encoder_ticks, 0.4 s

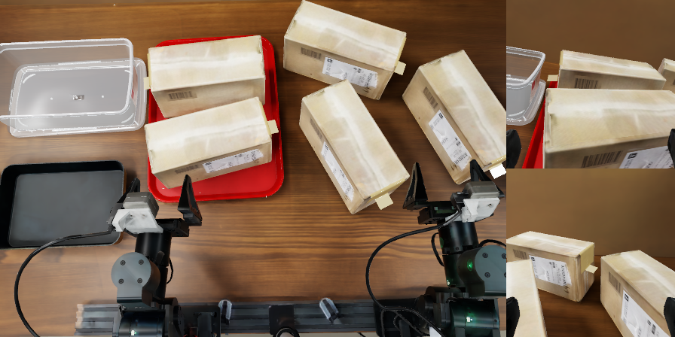R joints -6 1 1 1 -5 -1, 244 -256 215, 100 0 0, 0 -100 1, 95. L joints 1 2 2 -6 4 -10, 243 238 195, 99 -7 -9, -5 -98 19, 95. Camera 34 67 920, 30 1 -95, -4 -100 -2
1981,2060,2061,2057,1992,2037,95,2064,2066,2067,1984,2090,1939,95

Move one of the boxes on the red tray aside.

1987,2209,2213,1976,1962,2049,95,2117,2192,2185,1929,2164,1927,95
